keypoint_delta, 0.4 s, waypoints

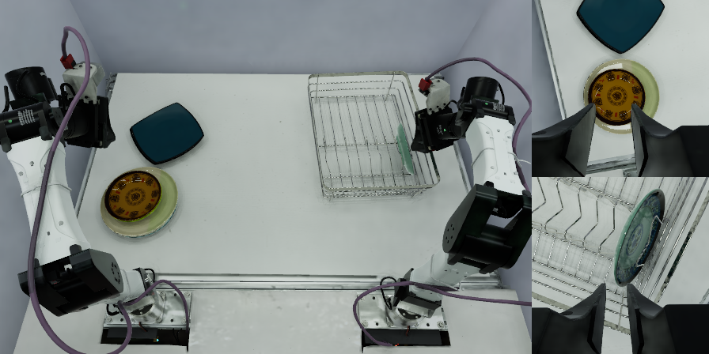R 383 779 535, -30 80 52, 91 7 41, 20. L -355 654 476, 14 72 68, 98 0 -19, 36. Camera 962, 0 87 49, 100 0 0

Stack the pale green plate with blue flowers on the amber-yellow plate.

R504513498486500486494508488 L500500500496500501505500499
